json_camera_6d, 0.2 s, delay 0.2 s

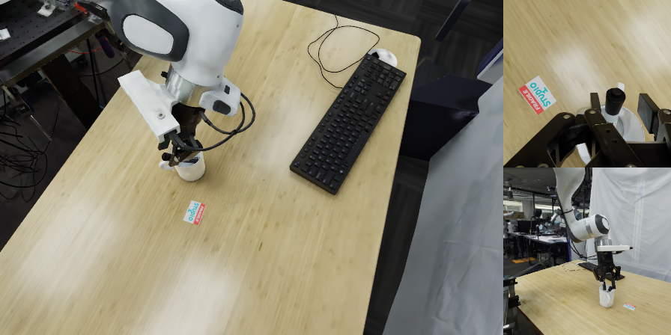R -174 -30 679, -39 61 69, -58 -75 33, 42. Camera 705, 1 -45 -90
{"arm": {"position": [-0.174, -0.030, 0.679], "rotation": [-0.712, 0.271, -0.648, -0.581, -0.746, 0.327], "gripper": 0.042}}

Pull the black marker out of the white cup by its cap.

{"arm": {"position": [-0.173, -0.026, 0.679], "rotation": [-0.736, 0.251, -0.628, -0.561, -0.746, 0.359], "gripper": 0.042}}
